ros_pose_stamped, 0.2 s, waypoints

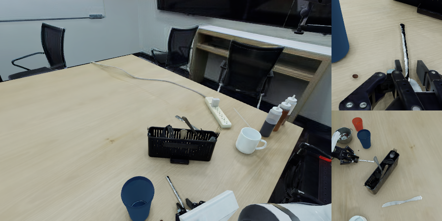R 458 357 14, 76 -36 -54, -43 -90 1, 29. Camera 367 607 546, 48 -66 -58, -78 -62 5
pose: {position: {x: 0.4584, y: 0.3575, z: 0.0144}, orientation: {x: 0.857, y: -0.190, z: 0.466, w: 0.108}}
gripper: {position: 0.0291}

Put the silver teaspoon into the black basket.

pose: {position: {x: 0.4584, y: 0.3575, z: 0.0144}, orientation: {x: 0.858, y: -0.193, z: 0.464, w: 0.104}}
gripper: {position: 0.0266}
